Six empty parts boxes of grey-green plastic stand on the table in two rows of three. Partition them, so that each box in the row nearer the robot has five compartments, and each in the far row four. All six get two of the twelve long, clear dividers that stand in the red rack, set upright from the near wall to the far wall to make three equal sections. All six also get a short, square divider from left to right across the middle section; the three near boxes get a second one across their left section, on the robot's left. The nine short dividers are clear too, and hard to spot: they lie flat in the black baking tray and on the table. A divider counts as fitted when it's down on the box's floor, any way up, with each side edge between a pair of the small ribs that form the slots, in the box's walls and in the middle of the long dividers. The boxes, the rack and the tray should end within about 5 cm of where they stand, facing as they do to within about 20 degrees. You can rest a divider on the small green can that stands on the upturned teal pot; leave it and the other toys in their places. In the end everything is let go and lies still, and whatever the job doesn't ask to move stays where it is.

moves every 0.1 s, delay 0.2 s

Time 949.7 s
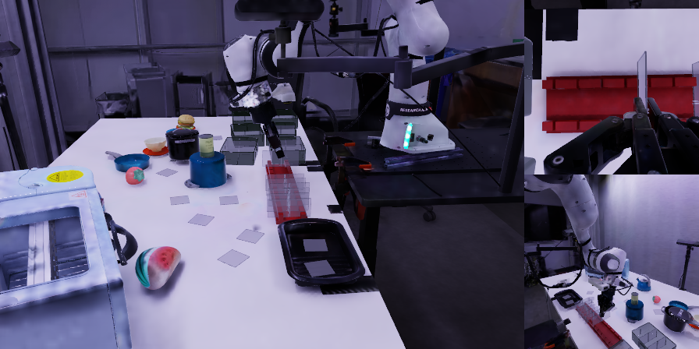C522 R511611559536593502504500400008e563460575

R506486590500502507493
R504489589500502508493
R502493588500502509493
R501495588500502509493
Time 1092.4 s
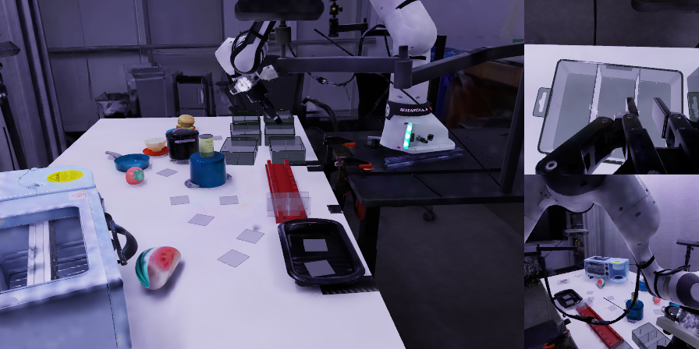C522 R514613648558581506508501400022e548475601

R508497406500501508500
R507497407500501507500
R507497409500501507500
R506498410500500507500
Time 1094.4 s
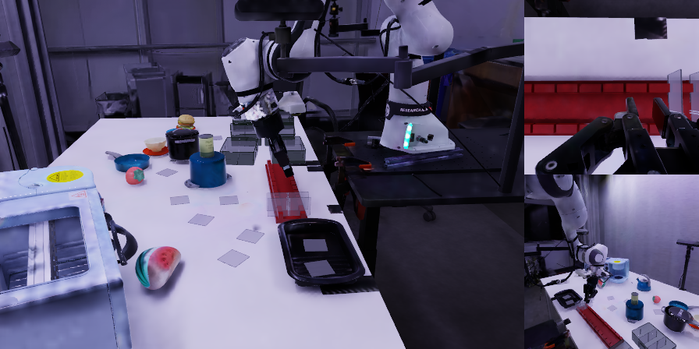C522 R515609515538593503506501400022e559465562

R496516477
R497514487
R497511493
R498508496
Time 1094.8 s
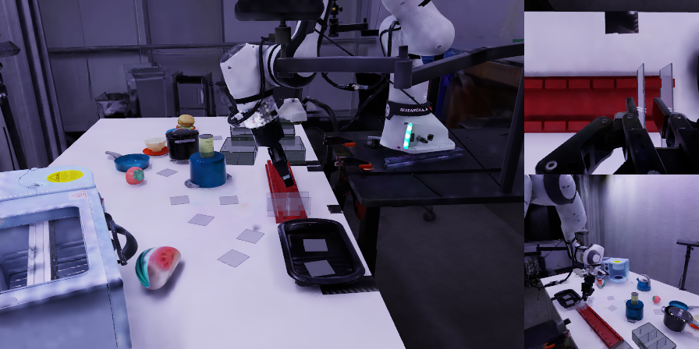C522 R514612505537593502505500400022e557468558

R498507497
R499506497
R499506498
R499505498
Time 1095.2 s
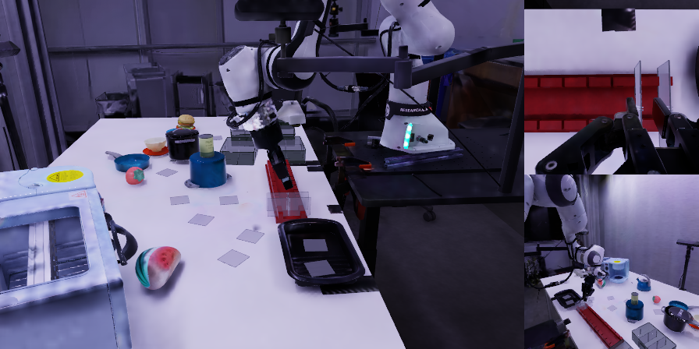C522 R514613504538593502505500400022e556469557

R499504499
R498502500
R498500501
R498499502
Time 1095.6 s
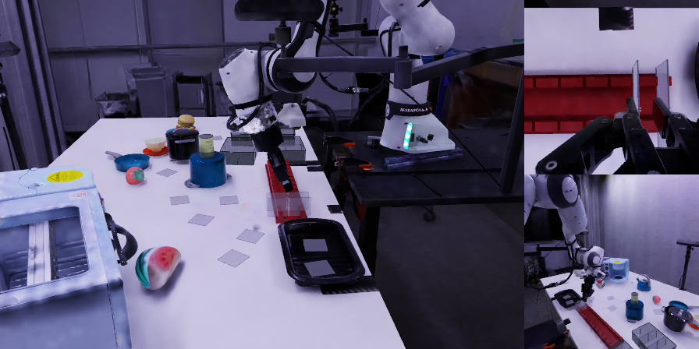C522 R514614503538593502505500400022e555470557

R499499502
R499500503
R500500503
R500500502
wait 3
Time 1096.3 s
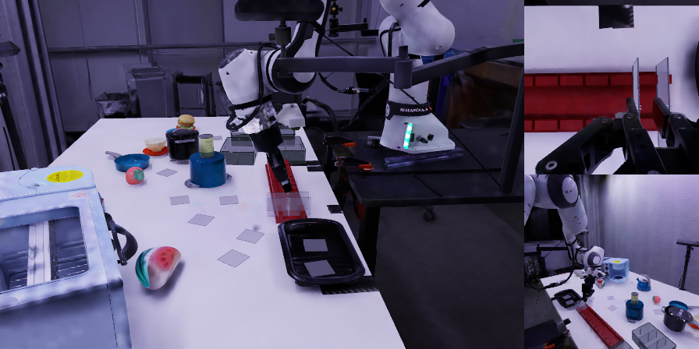C522 R513614503537593502505500400022e555470556

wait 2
R499502501500500501500
R498504500499500502500
R498506500
R500508500
R502511501
R503511501
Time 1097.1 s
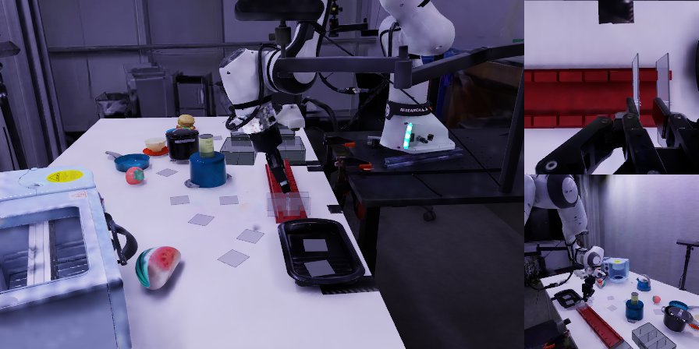C522 R512615503535593502505500400022e555470556

R503512502
R503512502
R503512502
R504512502
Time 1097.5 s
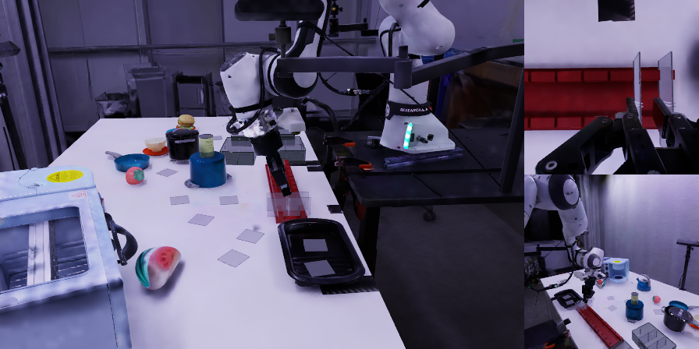C522 R513617503535594502505500400022e554471556

R504512502
R504511502501500499500
R503508502
R502506501
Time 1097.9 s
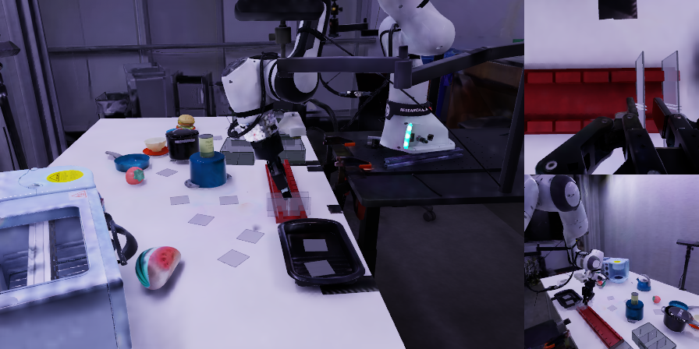C522 R513620504535594502505500400022e553473555

R501503500
R500502499
R500502499
R500502499
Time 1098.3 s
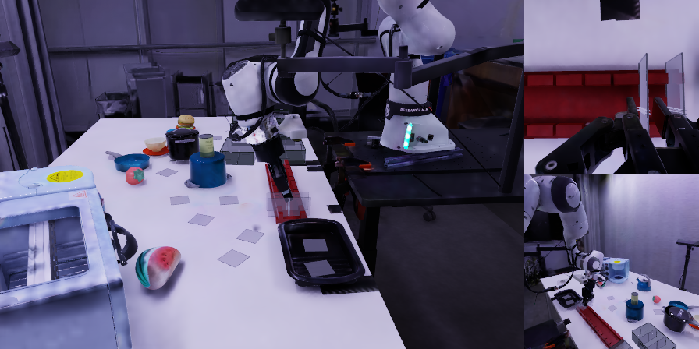C522 R514621504536593503505501400022e553473555

R500502499
R500502499
hold
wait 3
R499500499499500500478
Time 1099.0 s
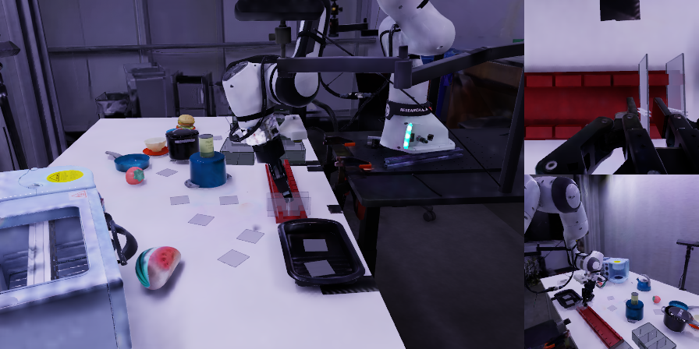C522 R514622504536593503505501400022e552474555

R499500500499499500478
R500500500500499500481
R500500500500499500490
R500500500500500500493
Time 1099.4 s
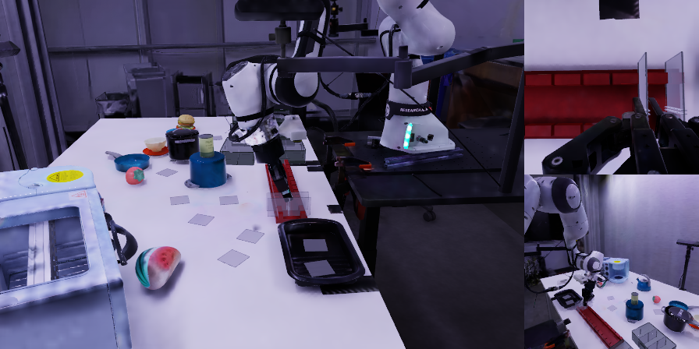C522 R514622504536593503505501400009e552474555

R500500500500500499493
R500500500500500499493
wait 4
R501495501
R501490501
R501482501
R502475501
